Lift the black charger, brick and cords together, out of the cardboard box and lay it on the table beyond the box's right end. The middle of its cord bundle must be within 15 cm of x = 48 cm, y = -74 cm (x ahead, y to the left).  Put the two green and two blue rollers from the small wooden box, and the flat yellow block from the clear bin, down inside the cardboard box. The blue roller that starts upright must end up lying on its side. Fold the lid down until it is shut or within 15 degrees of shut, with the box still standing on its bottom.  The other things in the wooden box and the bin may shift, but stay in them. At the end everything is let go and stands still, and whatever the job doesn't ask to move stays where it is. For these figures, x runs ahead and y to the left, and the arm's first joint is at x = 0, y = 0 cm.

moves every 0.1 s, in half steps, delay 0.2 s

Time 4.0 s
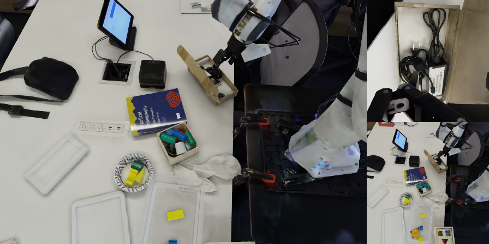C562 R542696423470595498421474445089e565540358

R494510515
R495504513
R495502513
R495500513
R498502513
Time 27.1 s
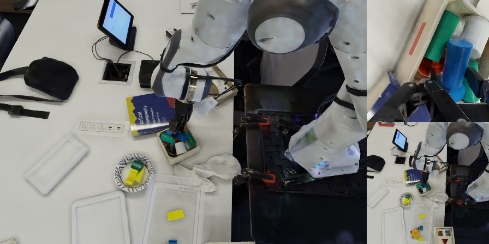C562 R496720355483590460447457427047e542557342

R502494496
R501494498
R501494498
R501494498
R503494499
R504496497
R505498498
R505498498
R504498497
hold
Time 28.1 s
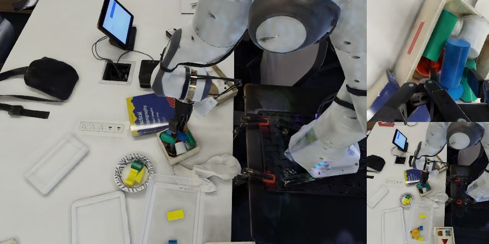C562 R496719354482590460448457427047e542557342

hold
hold
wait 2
R500502500500500500460
R500502500500500500460
R500502500500500500460
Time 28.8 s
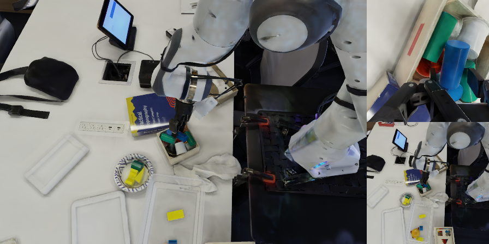C562 R496719354482590459448457427046e542557342

R500502500500500500466
R500502500500500500471
R502502501500500500472
R502502501500500500472
hold
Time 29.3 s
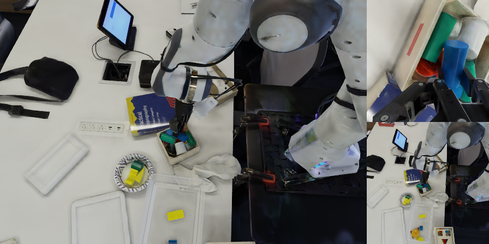C562 R496719354482590459448457427029e543556342

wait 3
R504484497
R507468495
R510442494
R510418494
R512390506
R516370517504502497490
R524358537505508498490
R533354553506512496490
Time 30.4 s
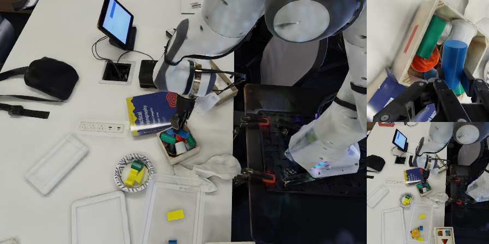C562 R497707356481590461448457426028e550548341

R542362571508516497490
R549372584511518497490
R548400583509516496490
R541424577509514496490
R537442573507512495490
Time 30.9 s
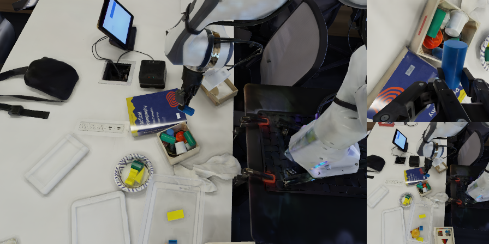C562 R502687370479592468442462428028e564535340

R524464550505508496490
R521472556505508496490
R523474566505508496490
R526474581505510496490
R519474568504508497490
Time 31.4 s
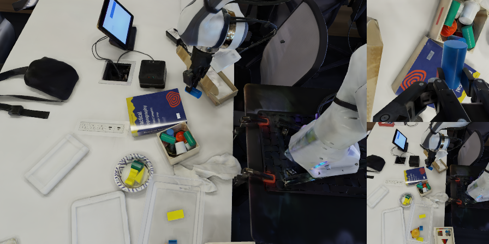C562 R509679382478594474437466430028e573530341

R516476574504508497490
R514476579504506497490
R516478591504506497490
R511482575502506496490
R513490581503506495490
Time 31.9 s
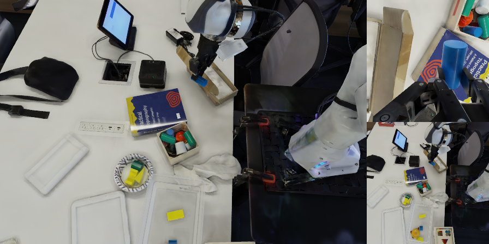C562 R514676395477595478433468432028e575529343

R516498587505504494490
R519502599505506494490
R514506583505504494490
R512514587505504494490
R512522591508504493490
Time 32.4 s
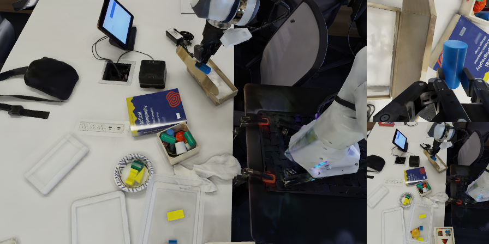C562 R518674408475595482430470436028e575530346

R512528600508504493490
R506524584505504494490
R502538584507506495490
R496548583507508495490
R494560591509510496490
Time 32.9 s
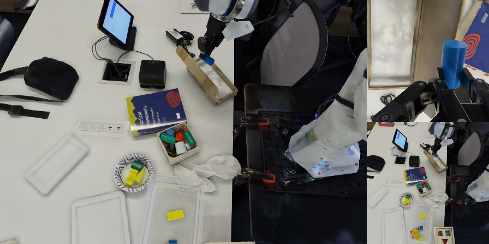C562 R523677422477596487426474438028e571534351

R490552576509506496490
R486566571509506496490
R481576569511508497490
R478588570513508497490
R479574559511506497490
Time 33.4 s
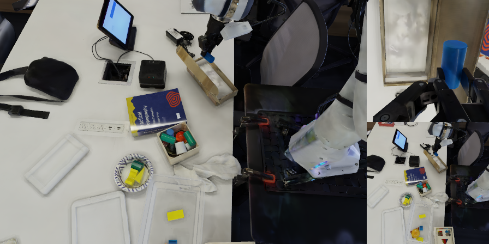C562 R524685432478597491422477442028e563541357

R480578557511506497490
R476582560511506497490
R475590561510508498490
R477596558510506498490
R481600555510506498490
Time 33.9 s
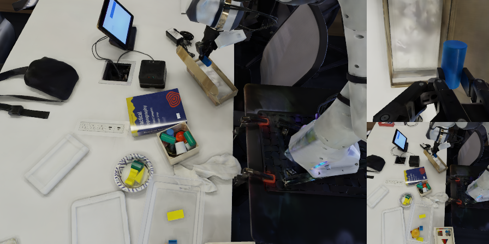C562 R523698438480598496419481445028e556551362

R481598546507504499490
R480592539507502499490
R480568535
R480560530
R480552526
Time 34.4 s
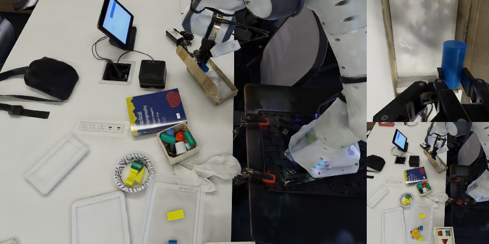C562 R523713443482598499417484447028e551563369

R481548524
R484542523
R485538521
R485534521
R486532520
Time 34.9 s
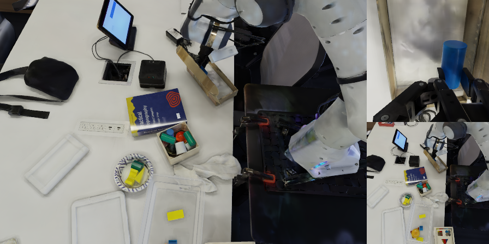C562 R522721444482598499417484447028e549570372

R484532519
R486532518
R486532518
R486528518
R486522518
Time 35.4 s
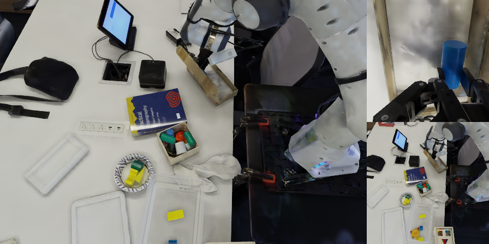C562 R522725444482598499417484447028e549573373

R485516517
R485512517
R485510517
R488510514
R493508510
